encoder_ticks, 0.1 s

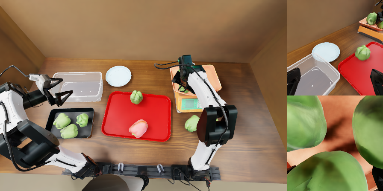R joints 7 113 96 -55 18 38, 451 -244 150, 34 -25 -91, -57 -82 1, 95. L joints 48 101 90 -82 73 93, 338 369 289, 68 -67 -29, -70 -72 3, 93. Camera -4 -12 845, 48 2 -88, 3 -100 0
2125,3330,3145,1425,2250,2482,95,2590,3201,3075,1115,2875,3106,93

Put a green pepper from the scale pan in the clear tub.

2130,3295,3146,1419,2246,2482,96,2552,3143,3016,1199,2853,3008,94
